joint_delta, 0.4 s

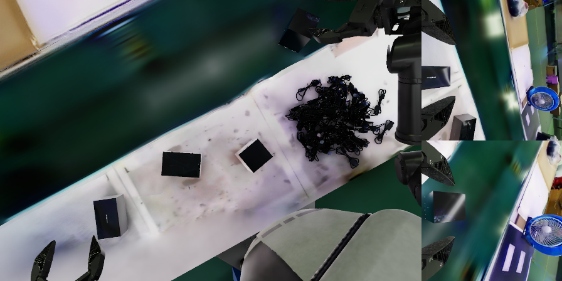R joints -3 -21 -21 -113 22 48 75, 480 -370 157, 62 41 -67, 56 -83 1, 92. L joints 33 7 59 -141 0 46 -76, 270 441 220, 75 -30 -58, -37 -93 0, 92. Camera 292 55 890, 3 -2 -100, -48 -88 0

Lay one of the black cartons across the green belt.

R485467560542477505468500
